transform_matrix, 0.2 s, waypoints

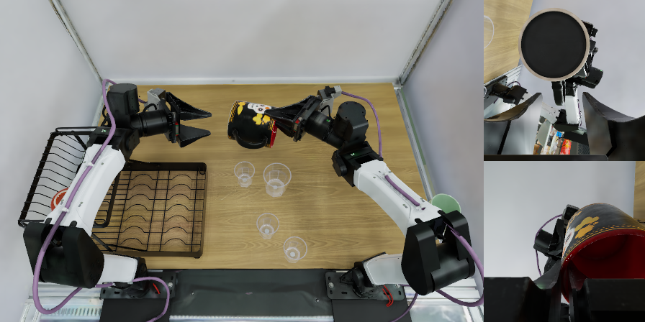R 338 -51 335, 58 82 0, -5 4 -100, 6. L 320 109 324, 41 -86 -29, 35 -14 93, 47. Camera -169 1 969, 51 2 -86, 1 -100 -2
right matrix: 0.815 -0.047 0.577 0.338 -0.576 0.036 0.817 -0.051 -0.059 -0.998 0.002 0.335; gripper: 0.006
left matrix: 0.839 0.353 0.414 0.320 0.485 -0.138 -0.864 0.109 -0.247 0.925 -0.287 0.324; gripper: 0.047

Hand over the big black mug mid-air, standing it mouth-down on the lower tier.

right matrix: 0.812 -0.042 0.582 0.342 -0.582 0.026 0.813 -0.051 -0.049 -0.999 -0.004 0.336; gripper: 0.000
left matrix: 0.840 0.350 0.414 0.320 0.484 -0.140 -0.864 0.109 -0.245 0.926 -0.287 0.323; gripper: 0.048
